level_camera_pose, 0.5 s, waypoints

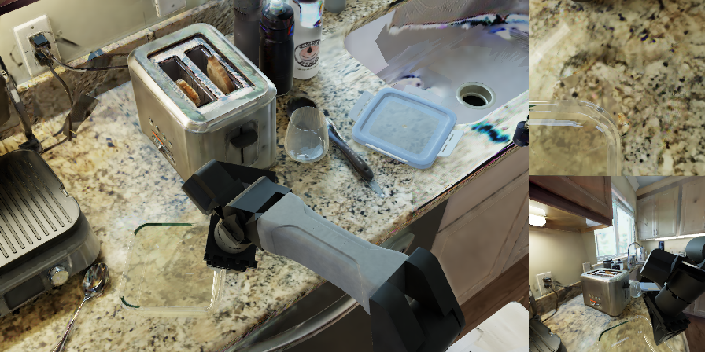R -68 944 589, -17 88 44, 97 22 -6, 5. Camera 1025, 0 77 64, 100 0 0
R483736397483588544597522494005

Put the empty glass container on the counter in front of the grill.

R461731388463587532591527532000
